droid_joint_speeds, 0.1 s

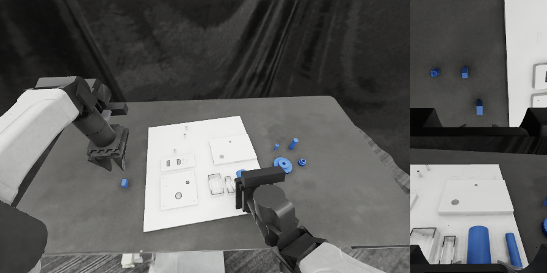R joints 25 89 25 35 18 9, 347 -138 19, 88 7 -47, 9 -100 1, 50. L joints -1 130 123 -80 1 0, 408 243 92, 5 -1 -100, -2 -100 1, 36. Camera 157 -11 544, 61 -2 -79, -6 -100 -2

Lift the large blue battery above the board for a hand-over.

[0.03, 0.02, 0.01, 0.00, 0.06, 0.04, 0.33, 0.00, -0.02, -0.01, 0.01, 0.00, 0.00, 0.51]
